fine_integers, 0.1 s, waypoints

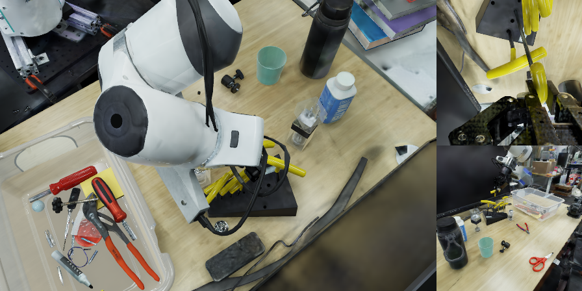R 737 40 220, 15 56 -82, -96 26 1, 16. Camera 890 -225 823, -31 33 -89, 73 69 1
73697,3975,22013,-15812,20748,5095,1601

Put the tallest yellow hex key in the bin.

72570,3533,28312,-15891,20704,5096,0
